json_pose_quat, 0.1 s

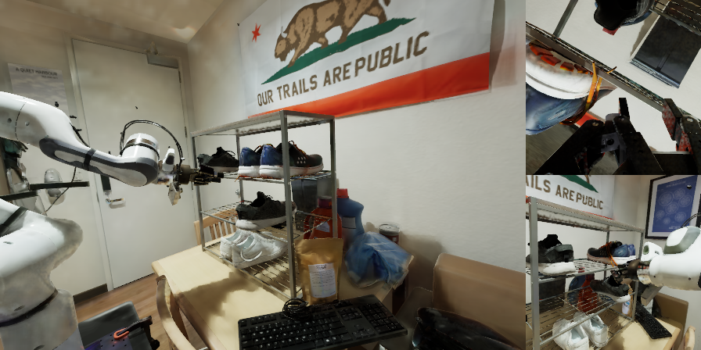R 522 79 425, 93 -31 -21, 17 85 -49, 38. Camera 86 -651 527, 67 73 -12, 73 -68 -7
{"arm": {"position": [0.522, 0.079, 0.425], "rotation": [0.574, -0.080, 0.773, -0.258], "gripper": 0.038}}

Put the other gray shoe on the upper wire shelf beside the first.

{"arm": {"position": [0.518, 0.056, 0.397], "rotation": [0.536, -0.094, 0.812, -0.209]}}
